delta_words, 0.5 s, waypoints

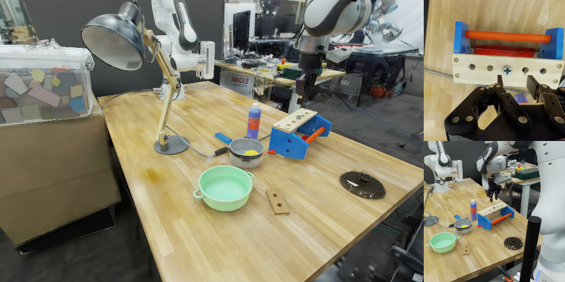R 339 250 740, 2 100 0, -67 1 -74, 44. Camera 449, 0 50 87, 100 0 0

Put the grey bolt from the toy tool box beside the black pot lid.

R right 1 down 64 away 4 ccw 1 tipleft 1 open 1
